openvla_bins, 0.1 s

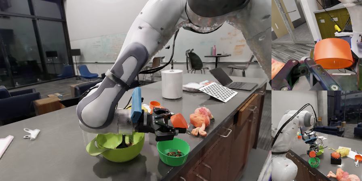R 160 116 534, 100 3 1, -1 54 -84, 61. Camera 401, -6 -96 -26

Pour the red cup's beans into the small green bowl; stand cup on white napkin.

126 119 131 128 126 131 62
